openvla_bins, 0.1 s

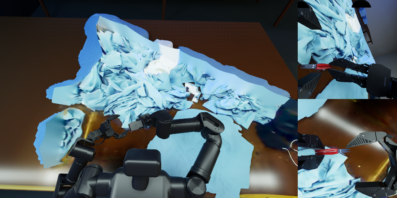R -73 174 1134, -36 29 89, -34 -93 16, 15. L -158 156 1120, 69 -31 66, 55 81 -19, 108. Camera 1185, 1 -57 -82

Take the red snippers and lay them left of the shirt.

128 128 128 128 128 128 0 136 136 132 128 125 141 255
